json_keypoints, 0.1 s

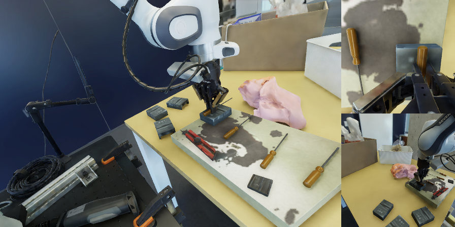R 632 4 84, 0 0 -100, 0 100 0, 13. Camera 294 -361 377, 39 78 -49, 81 -55 -22
{"arm": {"points": [632.1, 3.7, 204.2, 631.5, -13.1, 84.2, 631.6, 20.4, 84.1]}}

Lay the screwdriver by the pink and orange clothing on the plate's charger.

{"arm": {"points": [631.0, 2.8, 207.0, 630.5, -7.3, 87.1, 630.5, 12.7, 87.0]}}
